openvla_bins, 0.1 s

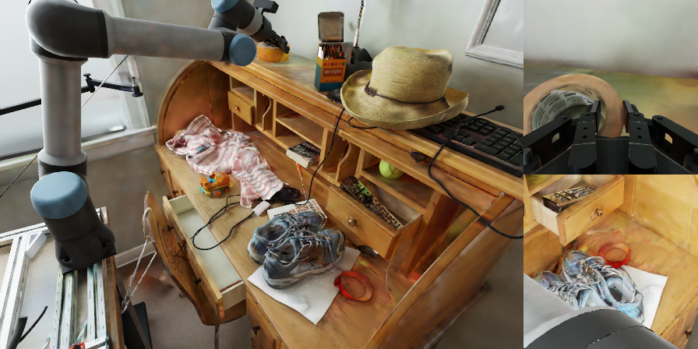R 72 -448 1048, 63 16 76, 65 45 -62, 26. Camera 856, 0 -81 -58

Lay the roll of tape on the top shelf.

128 129 128 128 128 128 0
